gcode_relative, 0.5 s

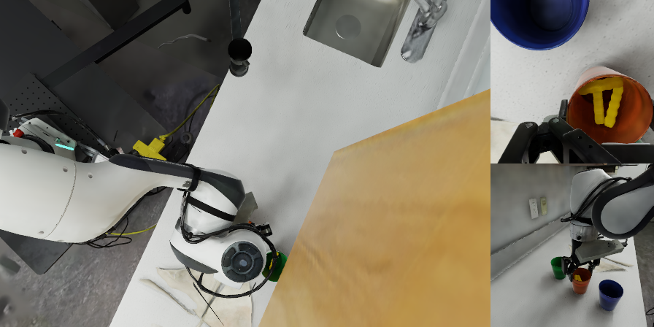R 560 249 65, 0 0 -100, 45 89 0, 79. Camera 480 344 966, -5 5 -100, 74 68 0

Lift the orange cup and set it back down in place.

G91 G1 X-0.2 Y-0.2 Z14.5 A5.7 B-2.6 C-0.1 S38.8
